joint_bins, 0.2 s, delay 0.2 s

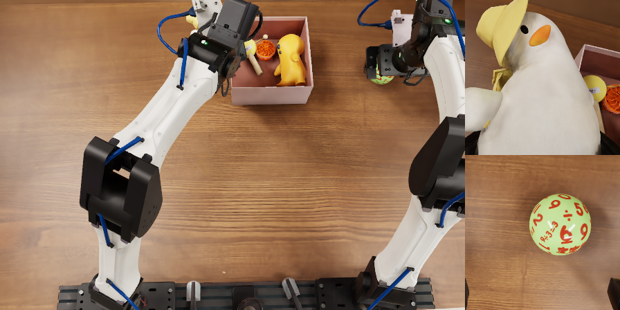R joints -11 123 106 -54 -3 -12, 486 -337 113, 31 0 -95, 2 -100 1, 94. L joints -28 122 108 -40 -25 -35, 513 56 183, 66 11 -74, 24 -97 7, 64. Camera 39 30 893, 30 -1 -95, -3 -100 0

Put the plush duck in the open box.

128 130 131 125 128 128 254 124 137 143 124 128 133 62
